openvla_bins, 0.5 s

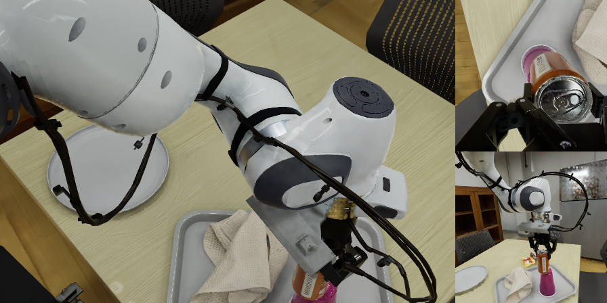R 138 167 866, -3 66 75, -57 -63 53, 58. Camera 977, 0 -65 -76

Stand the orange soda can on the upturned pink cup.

128 128 128 129 129 128 54
